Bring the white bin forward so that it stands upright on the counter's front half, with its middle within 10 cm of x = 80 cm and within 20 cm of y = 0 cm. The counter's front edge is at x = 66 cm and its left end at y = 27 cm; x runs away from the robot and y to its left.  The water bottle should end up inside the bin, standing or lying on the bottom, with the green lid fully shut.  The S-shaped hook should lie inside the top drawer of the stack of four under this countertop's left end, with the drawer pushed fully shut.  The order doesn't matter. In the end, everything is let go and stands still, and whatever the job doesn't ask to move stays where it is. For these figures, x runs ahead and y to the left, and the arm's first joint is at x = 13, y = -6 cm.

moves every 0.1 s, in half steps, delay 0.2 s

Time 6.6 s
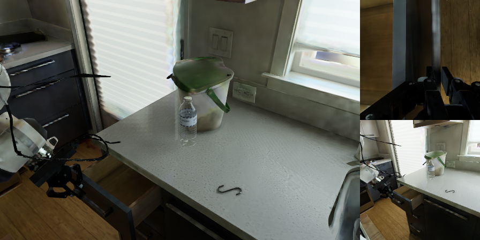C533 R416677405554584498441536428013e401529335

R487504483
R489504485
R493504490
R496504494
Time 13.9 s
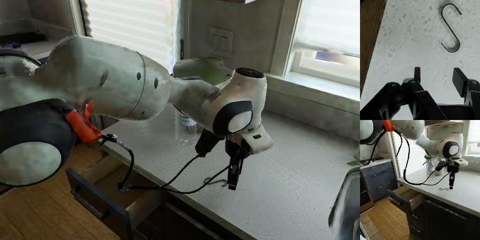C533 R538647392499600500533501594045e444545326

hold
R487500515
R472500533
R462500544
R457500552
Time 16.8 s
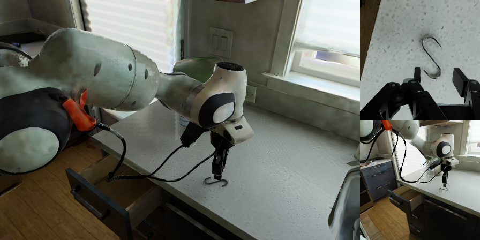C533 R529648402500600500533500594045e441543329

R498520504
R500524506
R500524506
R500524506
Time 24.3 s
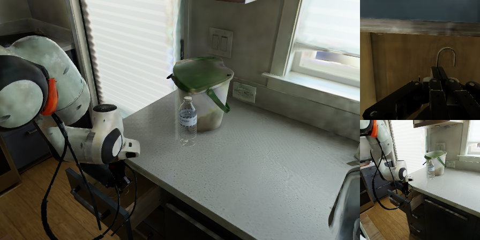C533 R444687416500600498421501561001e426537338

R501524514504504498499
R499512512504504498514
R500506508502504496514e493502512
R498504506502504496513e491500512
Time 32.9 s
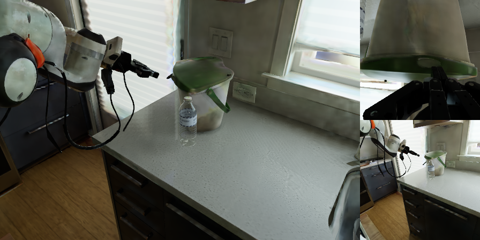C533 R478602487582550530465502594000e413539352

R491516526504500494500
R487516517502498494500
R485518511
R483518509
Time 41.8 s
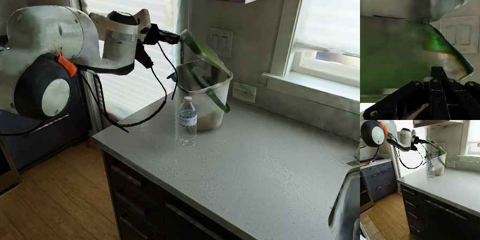C533 R504573506584527547451500587000e422550362

R586448539507480490500
R590470535508484492500
R592484531508486494500
R589498527508488494500
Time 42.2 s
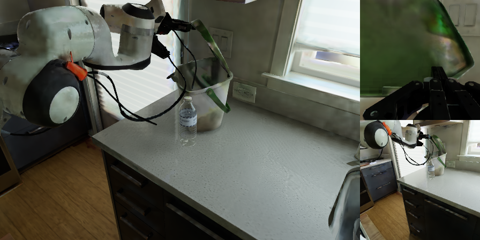C533 R514562507581522555444501583000e427553361

R585504521508490494500
R577512518506492496500
R569514514506494496500
R561516511506496496500
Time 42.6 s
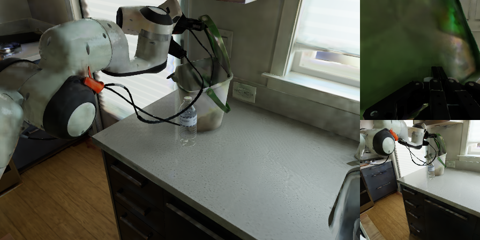C533 R525562507579519558441501581000e433561364

R560518509508496494500
R556520509508496496500
R556520507506496494500
R548516505506496494500
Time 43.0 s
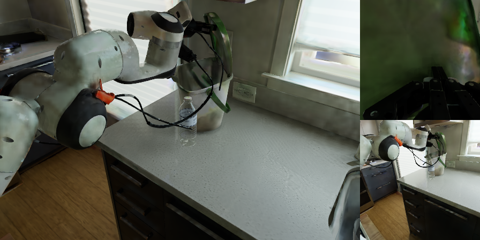C533 R532564507579518558441501581000e437568366

R540512504506496496500
R528506505506496496500
R522502505504496496500
R516500505504496498500
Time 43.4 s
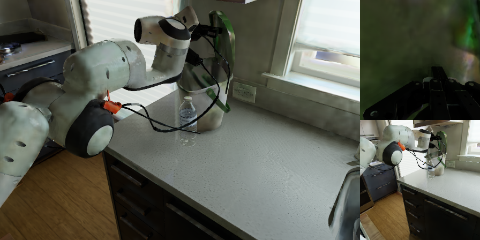C533 R537567507579516559441501580000e439574368

R514502505
R512502505
R512504505
R512502503
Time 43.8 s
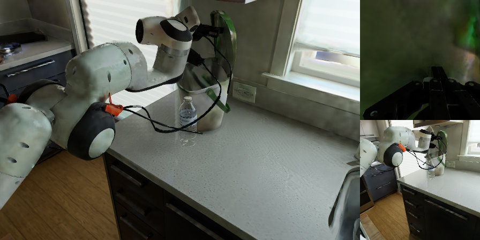C533 R538566508579516559440501580000e439576369

R512496501
R510488497
R506484496
R502486496
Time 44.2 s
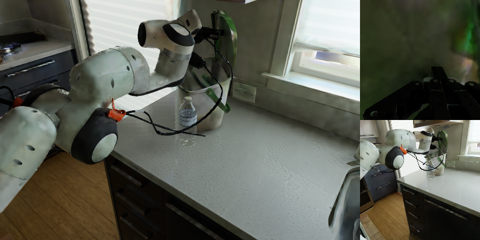C533 R539569509578515560439500579000e440579370

R498492498
hold
R496502500
R496502500
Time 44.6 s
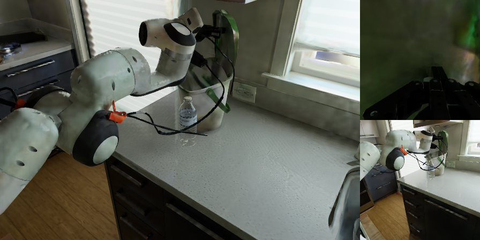C533 R540567508579514560439500579000e440580370

R496502500
R496502500
R496504500
R498504500
R498502500
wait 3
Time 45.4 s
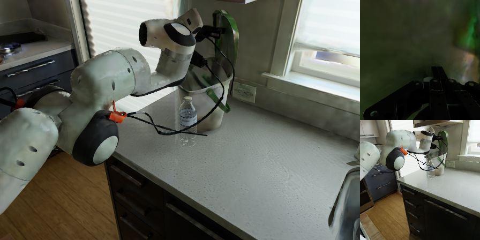C533 R539567508578514560439500579000e440579370

R491502487498500502500
R483506477496500506500
R478508465493502510500
R479510451491502512500
R466526422481506523540
R451544397474508535540
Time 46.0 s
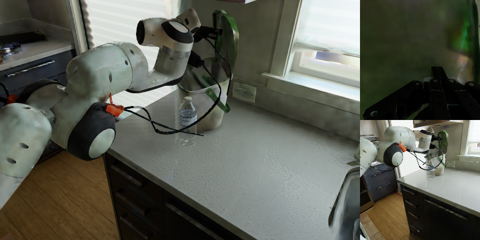C533 R537568507578518561438499579000e440573367

R431564370463510548540
R410586349453512556536
R390622338447506555528
R377654333447498551519
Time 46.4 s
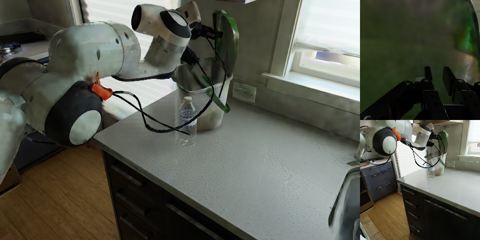C533 R534567496575534557441494581022e437556356

R377668327454486538511
R385664322465478524500
R393646324475472511500
R399636326484468505500
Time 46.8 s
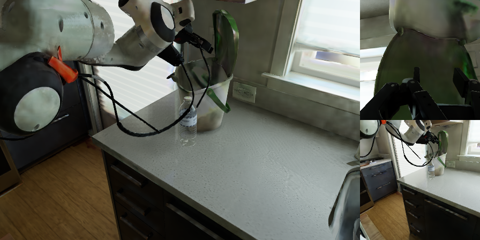C533 R520577477563559551440495580046e428539340

R406620345488472501500
R422588376490478499500
R447540413494484494500
R461500446499488490500
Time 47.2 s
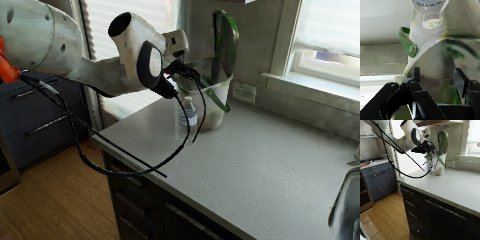C533 R508596455550566556428496569046e414529329

R470480468501488488500
R475472489503488490500
R480470503505490490500
R487466517504492492500
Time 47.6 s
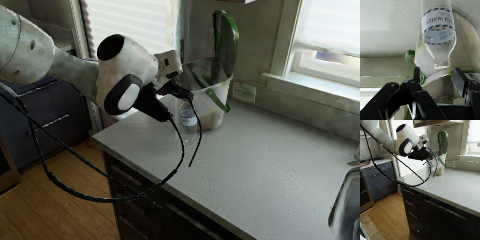C533 R502604442548567556425498566046e403526327

R493468526504494494500
R494468530504494496500
R496468532506494496500
R496466532506494496500
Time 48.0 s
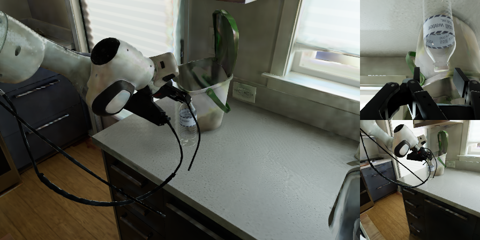C533 R501604440548567557424500565046e399526326

R494466534506494496500
R496468534506494496500
R501476526
R505486516
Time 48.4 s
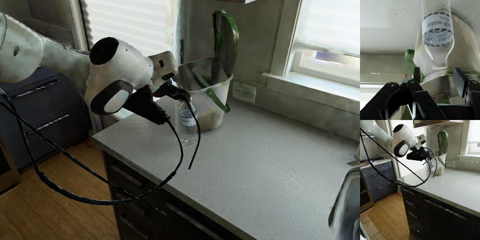C533 R500602441549565558423501564046e399526326

R505496510
R506504506
R504508504
R504508504
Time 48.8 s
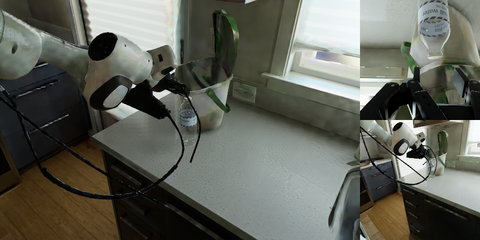C533 R500599443549564560422500563046e399526326

R502506504
hold
hold
hold
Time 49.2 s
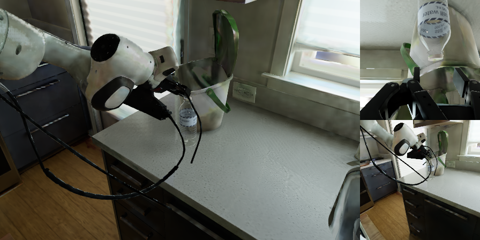C533 R501600443548564560422500563046e400526326

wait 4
R505516514
R510532531
R520544539
R528552542
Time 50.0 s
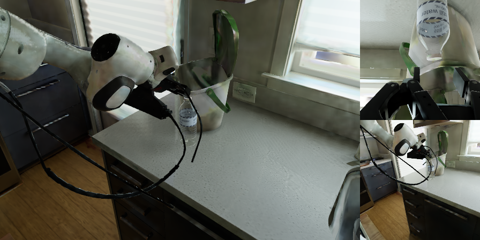C533 R500600444548564560422500562046e401526326

R532548538504502506500
R532542538504502506500
R522526535
R516516529
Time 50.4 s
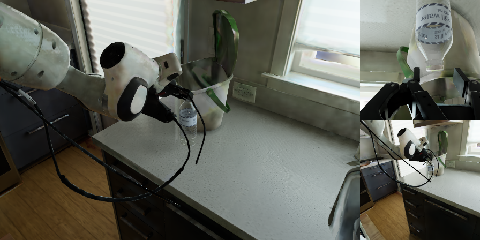C533 R503607449548564560421502561046e410528329

R509508519
R505502510
R504500504
R504500502
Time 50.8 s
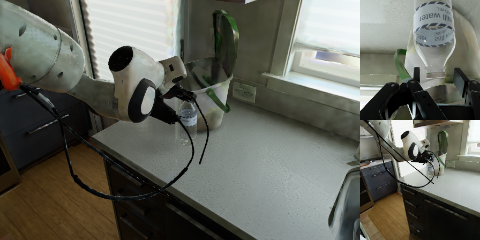C533 R505610453547565560421501561046e415530332

hold
hold
hold
hold
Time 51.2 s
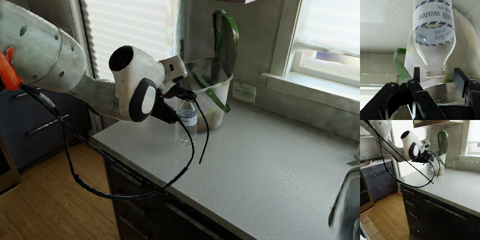C533 R506610453547564560421501561046e415530332

hold
hold
hold
hold
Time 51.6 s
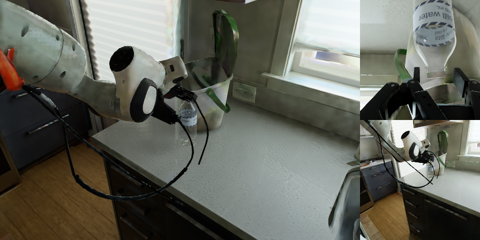C533 R506610453547564560422500562046e415531332

R500500498500500500460
R500500498500500500460
R500500498500500500460
R500500498500500500465
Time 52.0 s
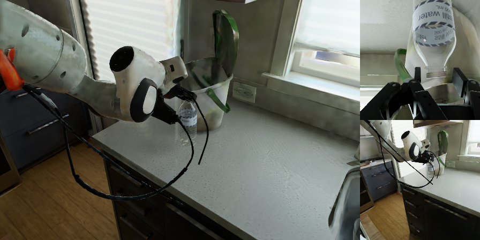C533 R506610453547564560422499562039e415531332

R500502498498500500472
R500502498498500500472
R499478484498500500472
R500456470
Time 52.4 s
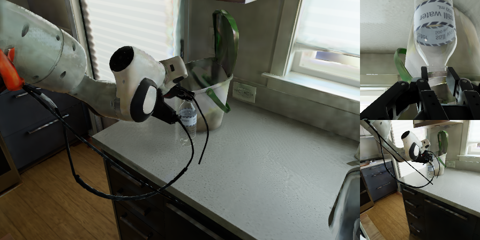C533 R506610454547564560422499562027e415531332

R500414466
R494382462
R486344467492498498490
R479320477492498498490
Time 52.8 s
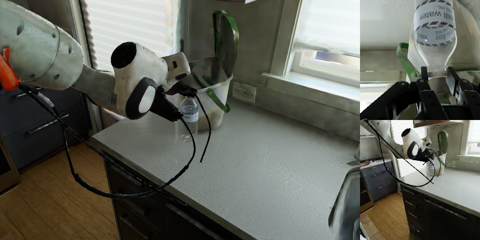C533 R508604452547563562422497563027e414530330

R479306483494498498490
R481302485494498498490
R486314491
R492326496
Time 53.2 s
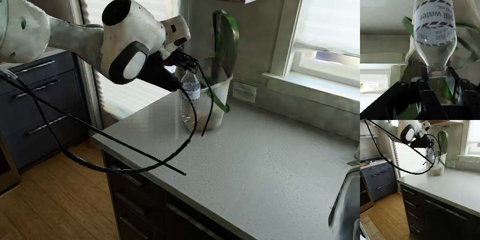C533 R507578450548563561422499563027e402526326

R503374524498504504490
R513418553498508504490
R523466587498514504490
R534494618500516506490
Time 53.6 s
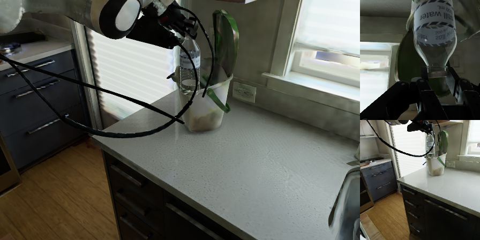C533 R506554451550563560423501564027e399526325

R541506634502516506490
R547506643506516508490
R547502637506516508490
R547500629506518508490
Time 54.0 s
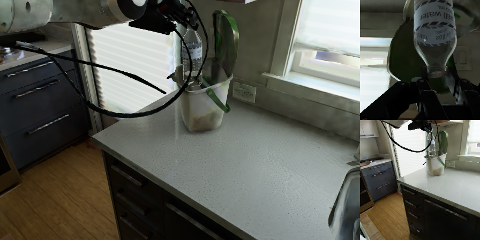C533 R509553465556564553429504570027e412530331

R541496604504516506490
R532492584502512504490
R525490555502508504490
R520486535502506502490
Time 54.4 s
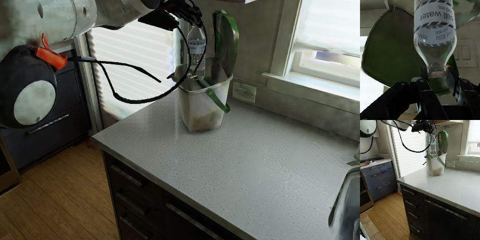C533 R513555482558564550434501575027e427540344

R515484517
R510486507
R504488500
R500490498
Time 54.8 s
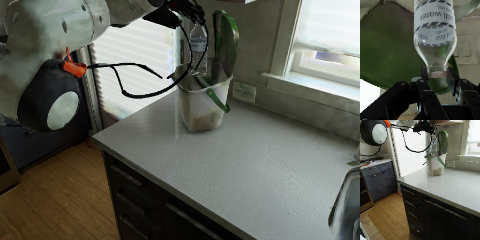C533 R516555488559564550435500576027e430547351

R498492498
R498492496
R498494498
R498496498
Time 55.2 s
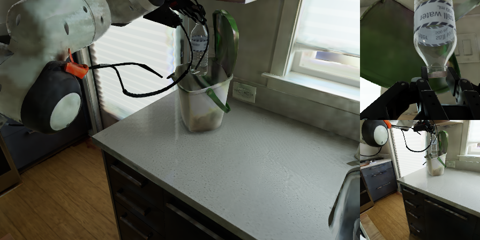C533 R517554489559564550436499577027e431547352

hold
hold
hold
hold
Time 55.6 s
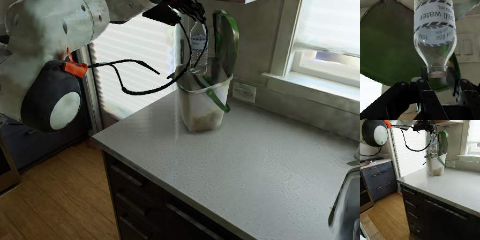C533 R516553488559564549436500577027e430548353

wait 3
R504528506
R505558510
R511604519
R513640525
R514660529
R513668527
